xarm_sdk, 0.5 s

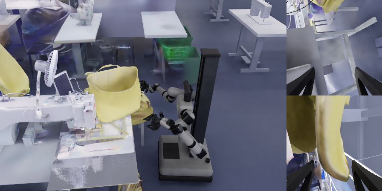R 480 -531 124, 89 31 33, -32 -10 94, 56. L 357 281 308, 82 -38 -43, -39 18 -90, 59. Base. Camera 327 1695 1517, 3 -82 -56, -100 -4 0
right.set_servo_cartesian([480.1, -530.9, 124.3, 70.6, 0.3, 108.8])
right.set_gripper_position(527)
left.set_servo_cartesian([356.7, 280.7, 307.9, -115.2, 0.0, -114.7])
left.set_gripper_position(559)
base.move(0.0, 0.0, 0.0)

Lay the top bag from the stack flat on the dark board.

right.set_servo_cartesian([492.2, -527.0, 128.6, 70.5, 0.3, 109.0])
right.set_gripper_position(522)
left.set_servo_cartesian([356.6, 280.8, 307.7, -115.2, 0.0, -114.7])
left.set_gripper_position(566)
